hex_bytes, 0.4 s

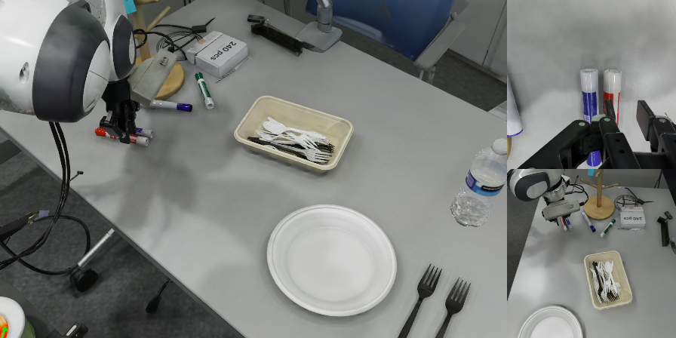R -262 805 809, 0 100 -1, -27 -1 -96, 28. Camera 841, 0 75 66, 100 0 0

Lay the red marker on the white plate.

8007FD7FD800800800AF8
